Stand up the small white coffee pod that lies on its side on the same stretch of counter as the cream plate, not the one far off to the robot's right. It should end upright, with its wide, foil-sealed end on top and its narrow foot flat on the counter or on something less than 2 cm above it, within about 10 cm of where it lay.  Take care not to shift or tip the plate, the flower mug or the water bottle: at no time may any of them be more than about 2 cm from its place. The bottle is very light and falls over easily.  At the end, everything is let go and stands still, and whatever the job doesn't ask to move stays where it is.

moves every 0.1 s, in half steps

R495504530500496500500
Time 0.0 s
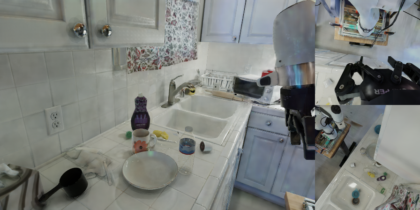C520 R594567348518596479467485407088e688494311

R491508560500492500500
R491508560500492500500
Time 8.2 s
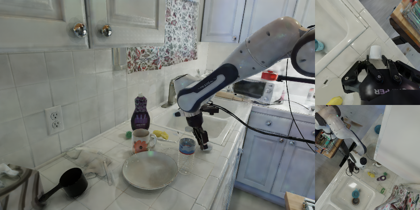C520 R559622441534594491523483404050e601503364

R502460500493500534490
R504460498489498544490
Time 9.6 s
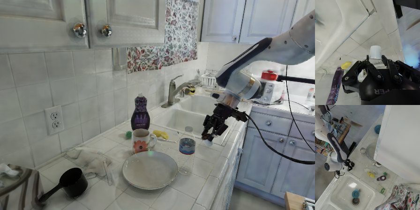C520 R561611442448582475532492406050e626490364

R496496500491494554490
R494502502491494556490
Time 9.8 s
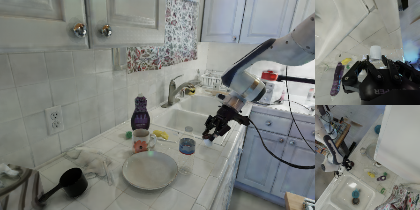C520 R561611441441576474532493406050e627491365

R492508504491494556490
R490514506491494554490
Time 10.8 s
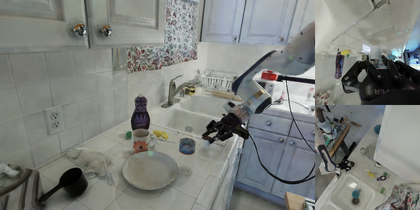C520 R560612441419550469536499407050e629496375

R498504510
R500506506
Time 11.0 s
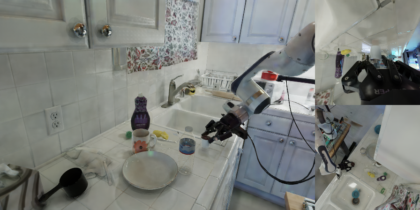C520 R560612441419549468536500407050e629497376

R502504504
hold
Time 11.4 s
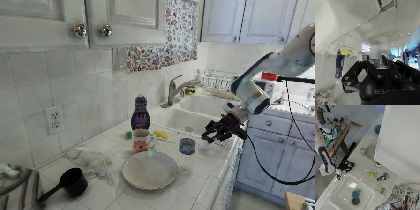C520 R560613442419548468537499407050e629498377

R502496498
R500496496
R500496496
R500496496
R500496496
R500496496
R500504496
R500512496
R500518496
R500524496
R500528496
R500530498
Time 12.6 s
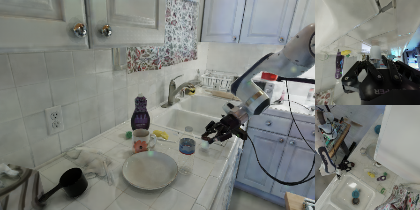C520 R560614441419548467537499407050e628498377

R500526500
R500522502
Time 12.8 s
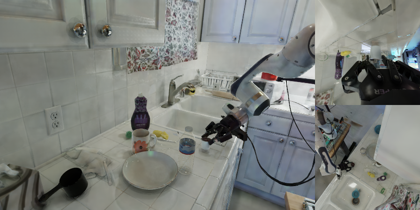C520 R560614441419548467537499407050e628499378

R500518502
R500516504
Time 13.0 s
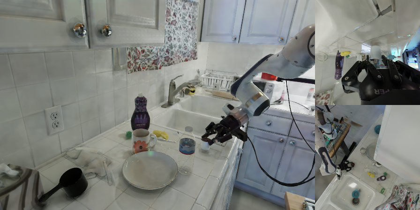C520 R560615441419548467537499407050e628499378

R500516504
R500514504
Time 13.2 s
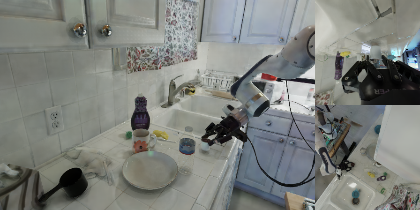C520 R560616441418548467537499407050e628499378

R500510504
R498504504
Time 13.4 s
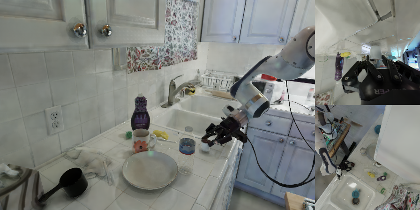C520 R560617441419548467537499407050e628500379

R498500504502500498523
R498498504502500498523
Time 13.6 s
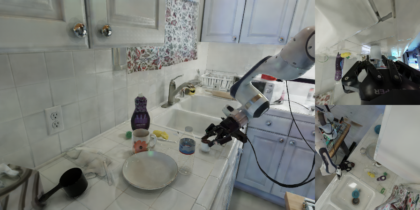C520 R560617441419548468537499407054e628500379

R498496502502500500523
R500496502500500500515
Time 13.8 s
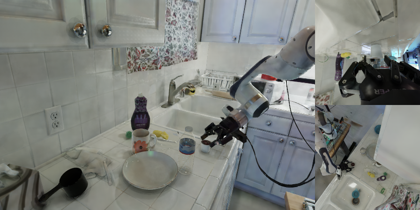C520 R560617442419549468537500407070e628500379

R500496500500500500506
hold
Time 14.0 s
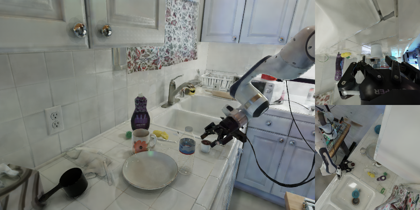C520 R560617442419549468537500407073e628500379

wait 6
R510484502
R518472504
R528452509
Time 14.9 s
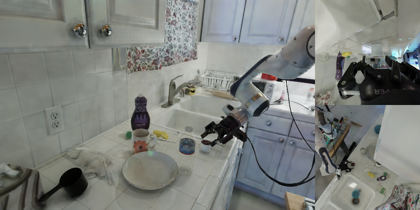C520 R560616442419549469536501407073e628499378

R536436509
R542416505496498500515
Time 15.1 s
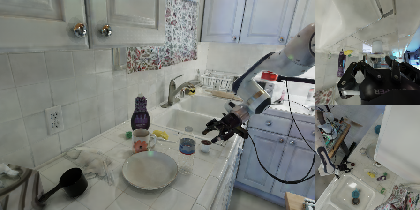C520 R562611445418549470535502406074e629498377

R548404503496498500515
R546392499494498498511
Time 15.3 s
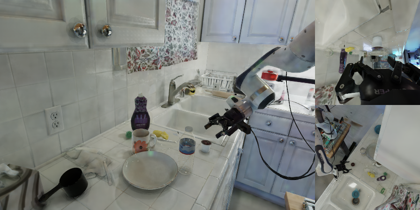C520 R565605446418549471535502406087e631495374

R544388497494496498500
R530418491494496498500
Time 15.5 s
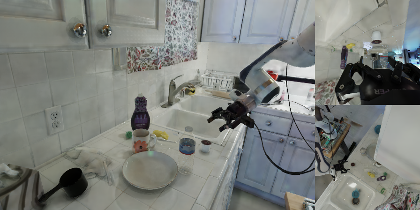C520 R567597447418548471535502406087e633493371

R520452488494496498500
R512484486494496498500
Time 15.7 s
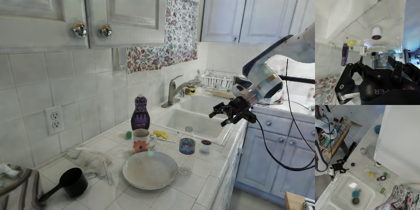C520 R568592447417548471534503406087e634491368

R510502484494496498500
R510506484494496496500
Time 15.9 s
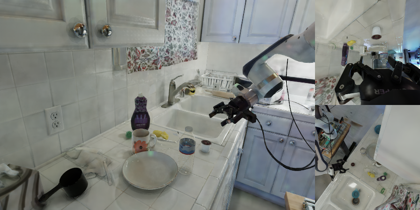C520 R568592447418549471535503406087e635491368

R510506484494496498500
R508504488494496498500
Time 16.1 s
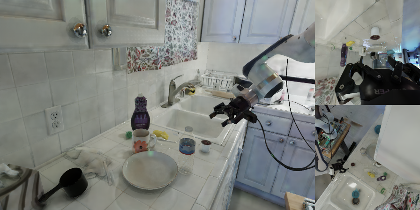C520 R569592446418549470536501407087e635491368

R506502492
R504502498
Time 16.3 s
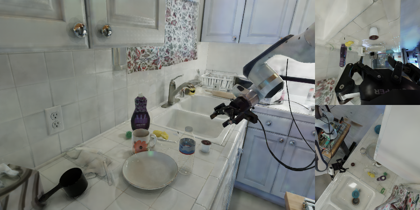C520 R570592445419549468536500407087e635491368

hold
hold
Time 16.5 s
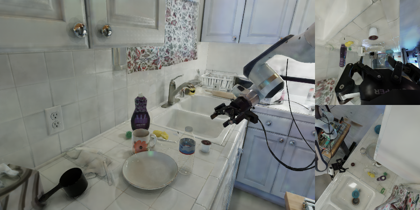C520 R570592445419549468536500407087e635491368

hold
hold
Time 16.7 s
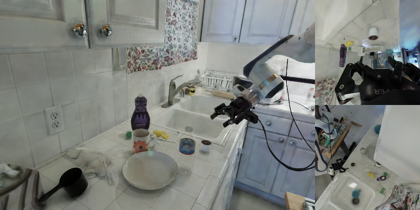C520 R570592445419549468536499407087e635491368

hold
hold
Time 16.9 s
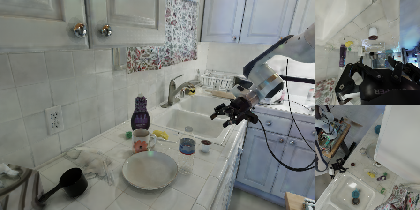C520 R570593445419548468536499407087e635491368

hold
R500500504
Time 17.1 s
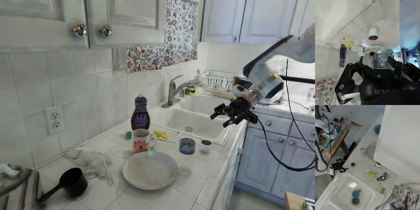C520 R570593445419548468536499407087e635491369

hold
hold
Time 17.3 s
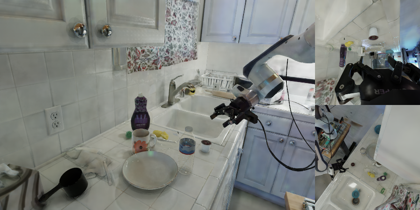C520 R570592445419549468536500407087e635491369

hold
hold
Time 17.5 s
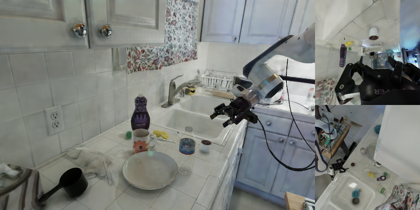C520 R570593445419549468536500407087e635491369

hold
hold
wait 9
done
